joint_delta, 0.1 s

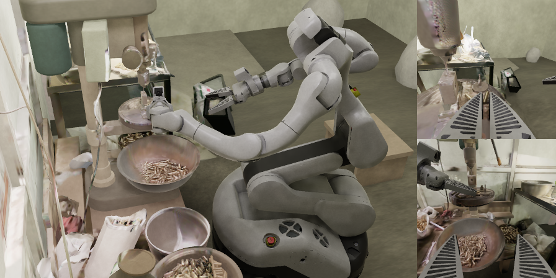R joints -129 4 7 -164 4 -18 5, 335 -260 358, 92 -1 -38, -1 -100 1, 119. L joints 5 18 44 -79 -23 25 -59, 546 -207 399, 0 -93 -37, -100 -1 0, 14. Camera 532 1568 1433, -9 -82 -56, -99 11 0

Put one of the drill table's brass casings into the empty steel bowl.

R500500500500500500500499 L496511509491490504510493
